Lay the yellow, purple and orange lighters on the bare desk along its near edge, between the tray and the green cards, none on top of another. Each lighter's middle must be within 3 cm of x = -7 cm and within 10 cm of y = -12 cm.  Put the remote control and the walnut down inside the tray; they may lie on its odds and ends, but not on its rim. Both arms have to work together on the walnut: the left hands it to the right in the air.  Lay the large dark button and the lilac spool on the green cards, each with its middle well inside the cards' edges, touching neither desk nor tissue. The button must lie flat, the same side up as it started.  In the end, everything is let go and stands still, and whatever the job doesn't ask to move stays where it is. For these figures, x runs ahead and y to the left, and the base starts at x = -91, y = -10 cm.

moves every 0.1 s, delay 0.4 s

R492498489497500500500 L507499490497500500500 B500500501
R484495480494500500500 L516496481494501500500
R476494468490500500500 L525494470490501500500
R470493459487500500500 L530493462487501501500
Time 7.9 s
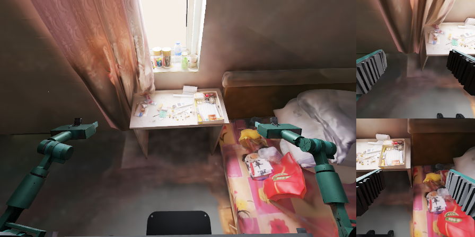C555 R613695375500566575600499501080e615646247 L380693374499566575600498503080e380645247 E500554

R468493457487501501500 L532493460486501500500
R468492457487501501500 L532493459486500500500
R467492456486500500500 L532492459487500500500
R467492456486500500500 L533492460487501500500
R467491457487500501500 L533492460486501500500
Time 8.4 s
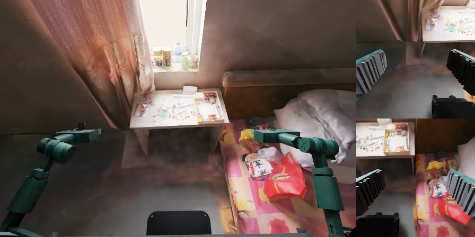C555 R599692355500581559600499501080e604646243 L393691356500581558600499502080e386646245 E500554

R467491457487500500500 L533492460486500500500
R467492457486501500500 L532492459487500500500e515499507
R473493450485498497500e580486569 L532491459487501500500e512498508
R474492453486498497500e521490546 L531492459486501501500
R471491457487498499500 L532492460486501500500
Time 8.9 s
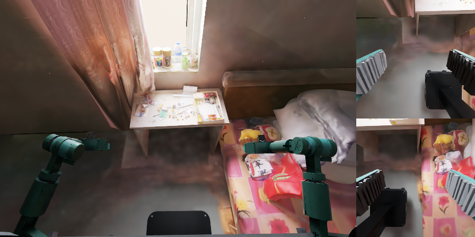C555 R581688333498592538600503500080e598645245 L409688335500593536600499502080e397646246 E500554

R466491458487500501500 L531492461487501500500e517497507
R466491459487500501500 L531492461488500500500e513497506
R475493470491500501500 L523494472491501500500
R482495480494500501500 L516496482494501500500
R490498491497500500500e495499506 L508497491e499500504
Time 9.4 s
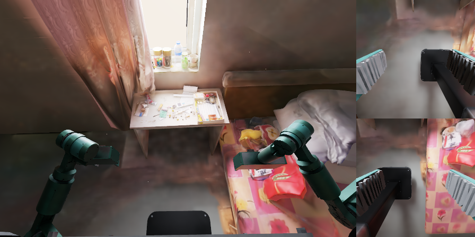C555 R567684307501599511600499501080e615643264 L426683312500599510600500502080e407644249 E500554

R496499499e502499507 L503498498e494501504
hold
hold
hold
B505500500
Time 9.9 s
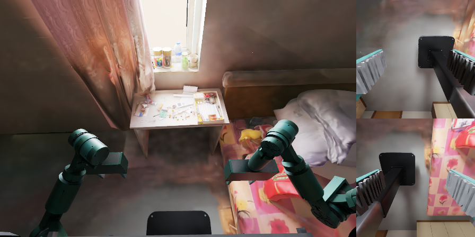C555 R559682297501600500600499502080e605644265 L433682303499600499600501502080e410643252 E500554

B510500500
B515500500
B518500500
B519500500
B519500500
B519500500
B519500500
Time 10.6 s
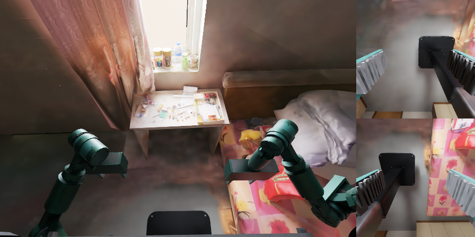C554 R558677303501600500600499502080e606639272 L433677309499600500600501502080e410639257 E500554

B518500500
B518500500
B518500500
B518500499
B519500499
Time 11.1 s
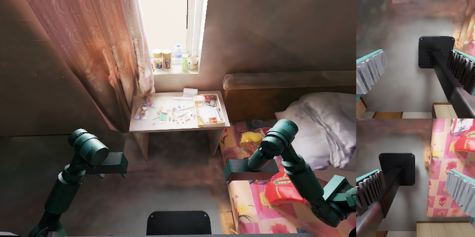C555 R559676297501600500600499502080e606638266 L434676303499600500600501502080e411638251 E500554

B519500500
B519500500
B519500500
B518500500
B518499500
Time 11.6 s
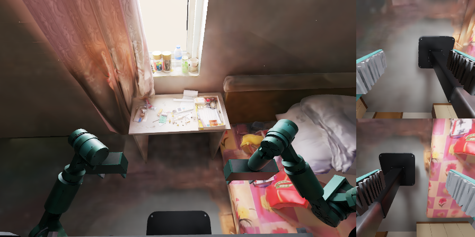C554 R560678299501600500600499503080e607639268 L434677304499600500600501503080e411639251 E500554

B518499500
B519499500
B519500500
B519500500
B519500500
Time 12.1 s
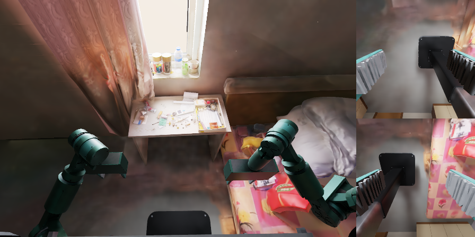C554 R560675299501600500600499503080e607637268 L434675304499600500600501503080e411637252 E500554

B518500500
B518500500
B518500500
B519500499
B519500500
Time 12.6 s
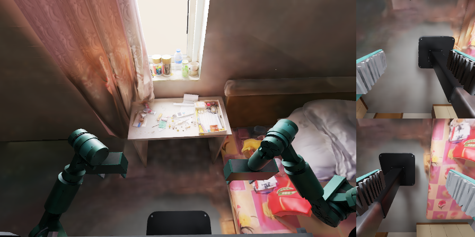C555 R559677297501600500600499502080e606638266 L434676303499600500600501502080e411638251 E500554

B519500500
B519500500
B518500500
B518499500
B518499500
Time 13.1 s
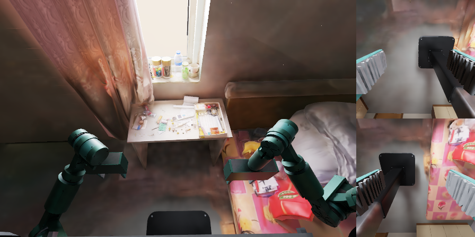C554 R559675304501600500600499501080e606637272 L433675311499600500600501501080e410637259 E500554

B519499500
B519500499
B519500499
B519500500
B519500500
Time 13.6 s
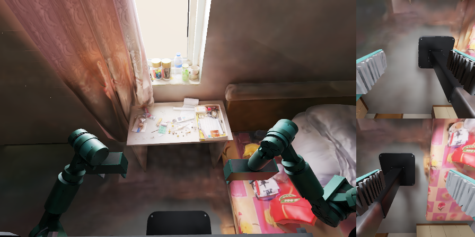C554 R560677299501600500600499502080e608638267 L435676305499600500600501502080e412638253 E500554

B519500500
B519500500
B518500500
B518500499
B518500499
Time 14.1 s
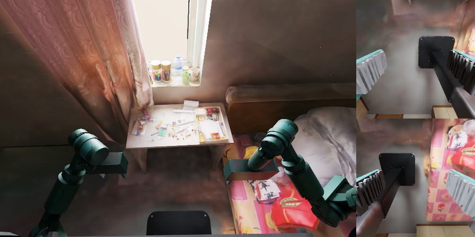C555 R561676298501600500600499502080e608637267 L435675304499600500600501502080e412637251 E500554

B518499500
B519499500
B519499500
B519500500
B519500500
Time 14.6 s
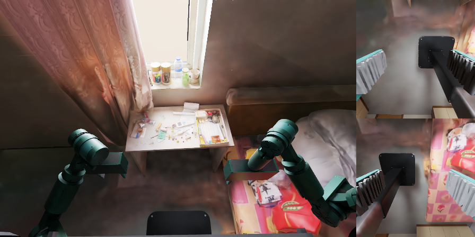C554 R559675302501600500600499502080e606637270 L433675307499600500600501502080e410637255 E500554

B518500500
B518500500
B518500500
B519500499
B519500499
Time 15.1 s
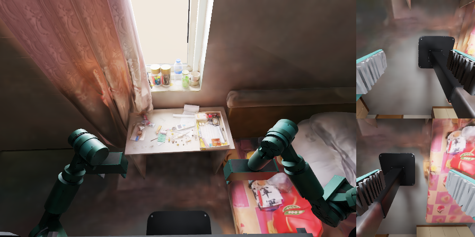C554 R559675301501600500600499502080e606636269 L433674306499600500600501502080e410636254 E500554

B519500500
B519500500
B518499500
B518499500
B518499500
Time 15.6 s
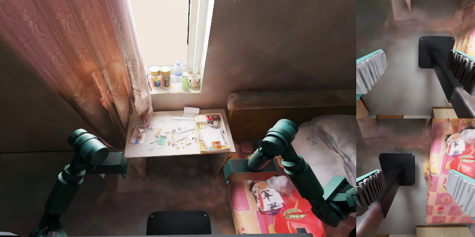C554 R559678299501600500600499502080e606639267 L434677305499600500600501502080e411639253 E500554

B519500500
B519500500
B519500500
B519500500
B518500500
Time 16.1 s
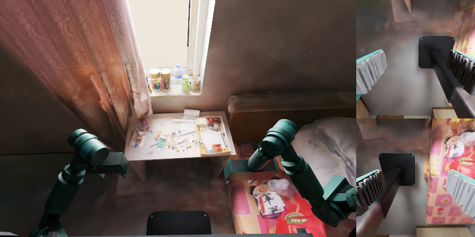C554 R558675300501600500600499502080e605637268 L432675307499600500600501501080e409637255 E500554

B518500499
B518500499
B519499500
B519499500
B519499500
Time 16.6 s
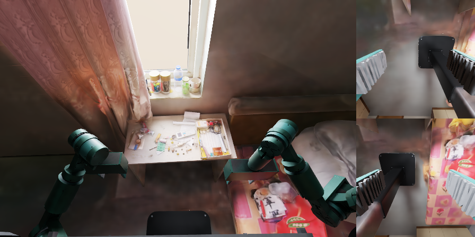C555 R560676299501600500600499502080e607638267 L435676305499600500600501502080e412638253 E500554

B519500500
B519500500
B519500500
B518500500
B518500500
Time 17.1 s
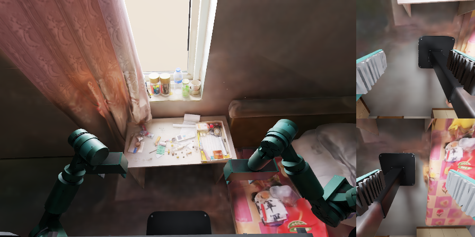C555 R560681296501600500600499502080e607643265 L434681303499600500600501502080e411643251 E500554

B518500500
B518499500
B519499499
B519499499
B519500499
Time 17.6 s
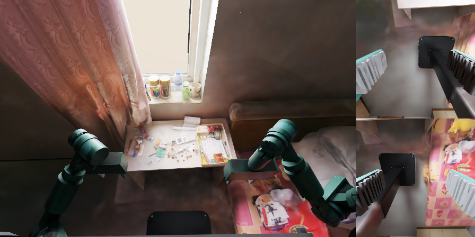C554 R562675301501600500600499501080e609637269 L437675308499600500600501501080e413637256 E500554

B519500500
B519500500
B518500500
B518500500
B518500500
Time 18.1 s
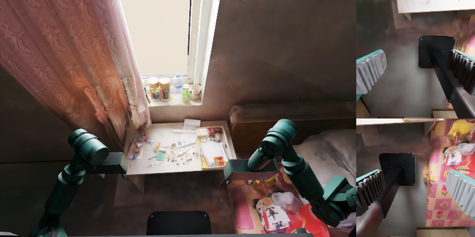C554 R562677299501600500600499501080e609639268 L436677306499600500600501501080e413639254 E500554

B519499500
B519499500
B519499499
B519499499
B519500500
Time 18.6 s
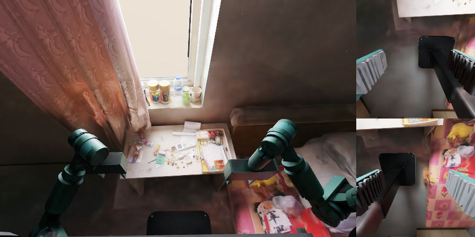C555 R559677298501600500600499501080e606639266 L433677305499600500600501501080e410639253 E500554

B518500500
B518500500
B518500500
B519500500
B519500500
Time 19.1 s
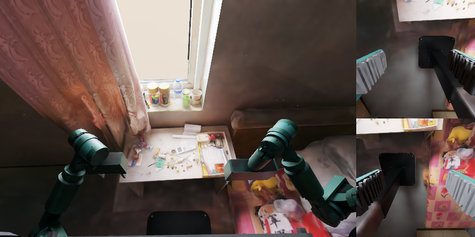C555 R560676298501600500600499501080e607638266 L435675304499600500600501501080e411637252 E500554

B519499499
B519499500
B518499500
B518500500
B518500500
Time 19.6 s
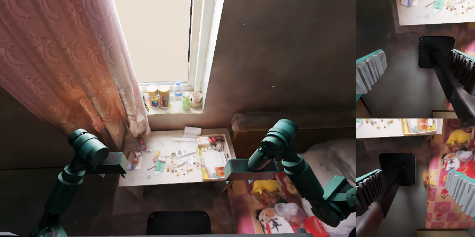C555 R557679297501600500600499502080e605641266 L432678303499600500600501502080e409640251 E500554

B519500500
B519500500
B519500500
B519499499
B518499499
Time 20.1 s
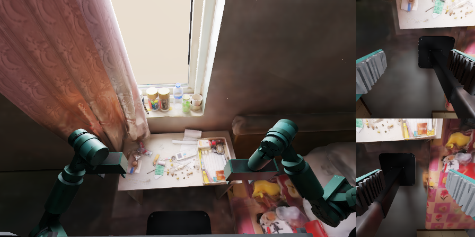C554 R561675300501600500600499502080e608637269 L436674306499600500600501502080e413636254 E500554

B518499500
B518499500
B518500500
B519500500
B519500500
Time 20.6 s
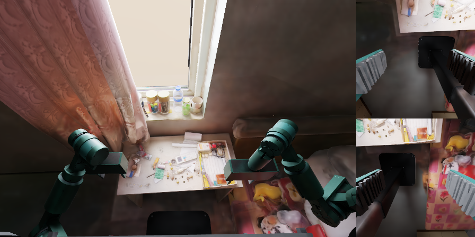C554 R562672299501600500600499502080e609633268 L436671305499600500600501502080e413633252 E500554

B519500500
B519500500
B519499500
B519499499
B518499499
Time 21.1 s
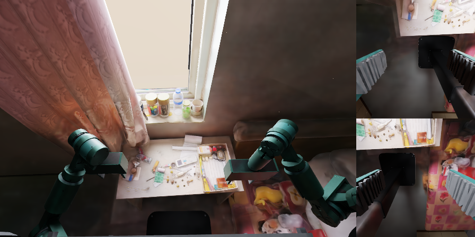C555 R556678300501600500600499502080e603640268 L430678306499600500600501502080e407640254 E500554

B518499500
B518500500
B519500500
B519500500
B519500500
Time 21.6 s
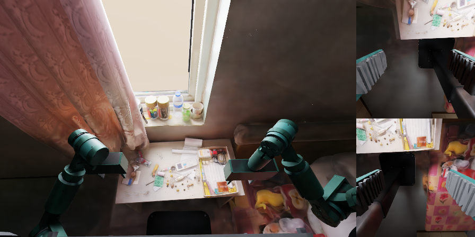C555 R560676299501600500600499502080e607638268 L434675305499600500600501502080e411637253 E500554

B519500500
B518499500
B518499500
B518499500
B519499499
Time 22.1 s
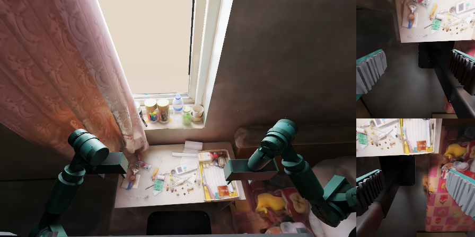C555 R559678296501600500600499501080e606640264 L434678303499600500600501501080e410640251 E500554

B519500499
B519500500
B519500500
B519500500
B519499500
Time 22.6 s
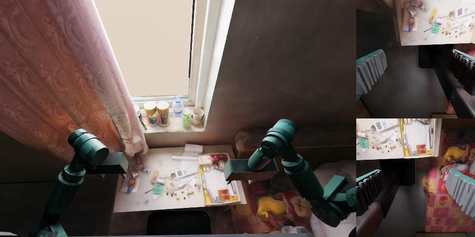C554 R562677300501600500600499502080e609639269 L436676306499600500600501502080e413638253 E500554

B518499500
B518499500
B518500500
B519500500
B519500500
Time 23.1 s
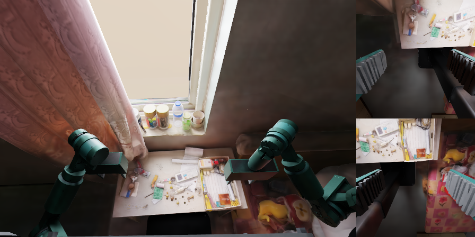C554 R562673299501600500600499502080e609635268 L436673306499600500600501502080e413635254 E500554

B519500500
B519499499
B518499499
B518499500
B518499500
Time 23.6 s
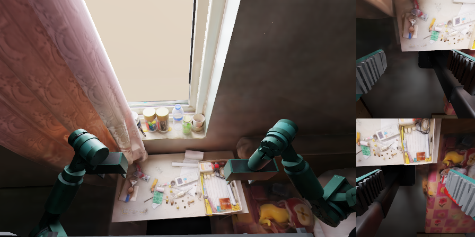C554 R559675300501600500600499502080e606637269 L434675306499600500600501502080e411637254 E500554

B519500500
B514500500
B509500500
hold
hold
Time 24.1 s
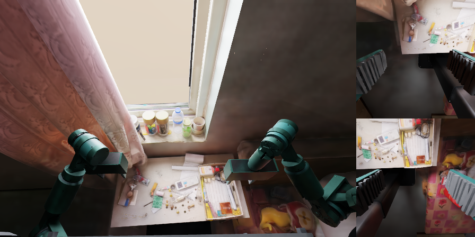C555 R559677297501600500600499502080e605639265 L433676303499600500600501501080e410638251 E500554

hold
hold
E500570
E500570
E500525
hold
